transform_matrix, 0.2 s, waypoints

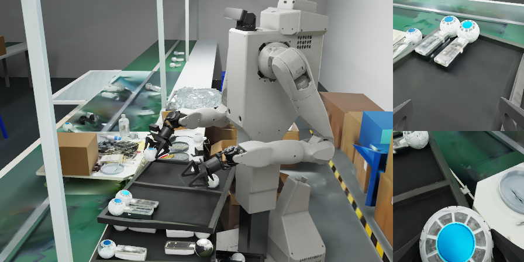R 532 -44 170, 70 43 -57, 55 -83 4, 68. L 455 241 163, 93 -2 -36, -3 -100 -1, 89. Camera 936 1632 907, -33 -88 -34, -94 35 0
right matrix: 0.457 0.553 0.697 0.532 0.345 -0.832 0.434 -0.044 0.820 0.042 -0.571 0.170; gripper: 0.068
left matrix: 0.360 -0.028 0.933 0.455 -0.023 -1.000 -0.021 0.241 0.933 -0.014 -0.360 0.163; gripper: 0.089

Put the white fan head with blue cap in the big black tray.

right matrix: 0.455 0.709 0.538 0.571 0.484 -0.704 0.519 0.006 0.747 0.024 -0.664 0.170; gripper: 0.048
